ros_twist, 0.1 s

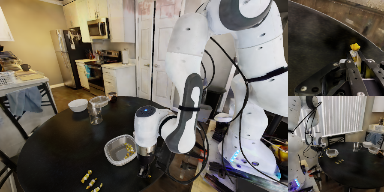R 327 296 21, 0 0 -100, -19 98 0, 13. Camera 139 592 578, 51 -76 -41, -83 -56 0

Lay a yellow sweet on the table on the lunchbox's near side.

twist: {linear: {x: 0.000, y: 0.000, z: 0.000}, angular: {x: 0.00, y: 0.00, z: 0.00}}
gripper: {position: 0.000}
